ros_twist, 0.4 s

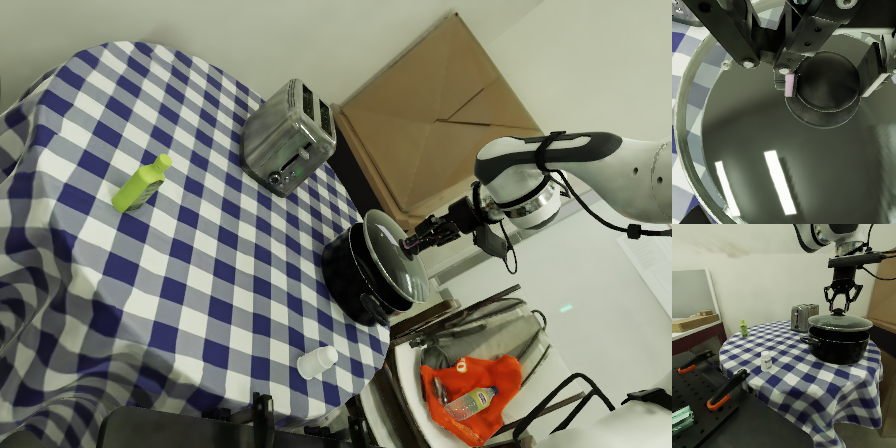R 579 -272 196, 1 2 -100, 23 -97 -1, 48. Camera -6 493 533, 65 -62 -44, -14 -66 73

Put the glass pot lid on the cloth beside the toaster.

twist: {linear: {x: 0.001, y: -0.001, z: 0.002}, angular: {x: 0.00, y: 0.00, z: 0.00}}
gripper: {position: 0.007}
